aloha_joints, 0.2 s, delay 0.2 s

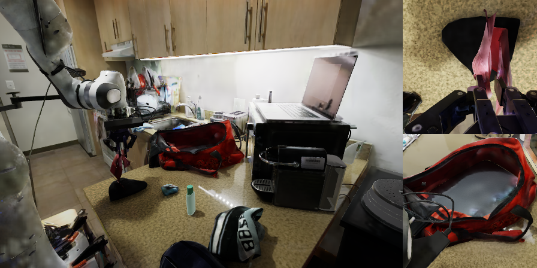R joints 14 -2 25 -145 4 142 -44, 352 287 168, -2 2 -100, -98 18 2, 19. Camera 93 -515 530, 63 70 -33, 74 -67 -2
[0.246, -0.042, 0.428, -2.533, 0.071, 2.487, -0.767, 0.21]

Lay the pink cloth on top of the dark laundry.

[0.250, 0.120, 0.415, -2.563, -0.103, 2.666, -0.639, 0.00]
